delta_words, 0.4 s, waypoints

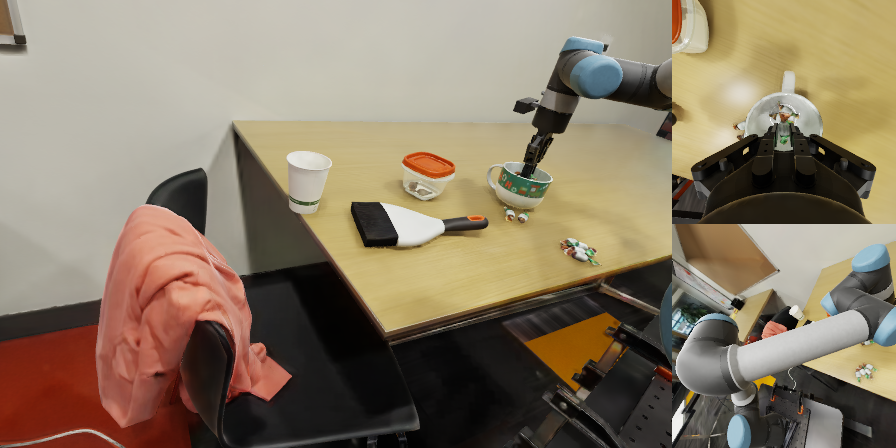R 540 327 936, 0 100 0, 65 0 76, 18. Camera 421, 8 51 86, 99 -16 0

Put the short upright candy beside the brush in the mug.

R down 32 away 1 tipaway 0 close 18
